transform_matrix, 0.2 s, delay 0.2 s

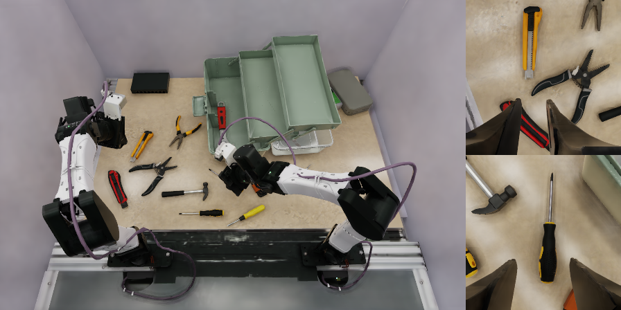R 237 10 84, 39 58 -72, 82 -57 -1, 54. L 337 377 184, 61 -17 -77, -27 -96 0, 28. Camera -161 15 972, 48 -1 -88, -1 -100 0
right matrix: 0.410 0.825 0.389 0.237 0.588 -0.565 0.579 0.010 0.698 -0.008 -0.716 0.084; gripper: 0.054
left matrix: 0.744 -0.267 0.612 0.337 -0.208 -0.964 -0.167 0.377 0.635 -0.003 -0.773 0.184; gripper: 0.028

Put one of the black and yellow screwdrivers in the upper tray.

right matrix: 0.436 0.796 0.420 0.239 0.570 -0.605 0.555 0.005 0.696 -0.003 -0.718 0.038; gripper: 0.055
left matrix: 0.745 -0.267 0.612 0.337 -0.208 -0.964 -0.168 0.377 0.634 -0.003 -0.773 0.184
